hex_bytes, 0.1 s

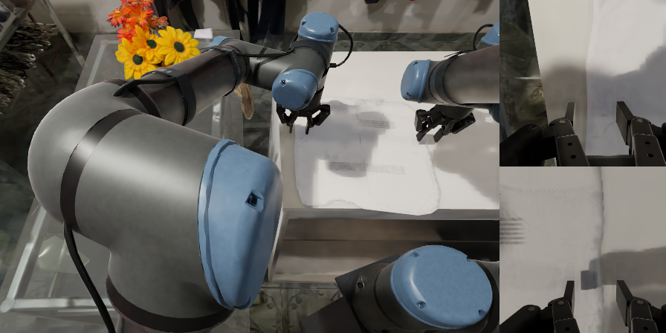R 481 656 489, 0 100 0, 100 0 -9, 41. L 129 655 519, 0 100 0, 100 0 -9, 40. Camera 749, -1 85 52, 100 1 0

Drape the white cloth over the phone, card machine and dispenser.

8027FF80B8008008008AF7FD80180E8008008008A8
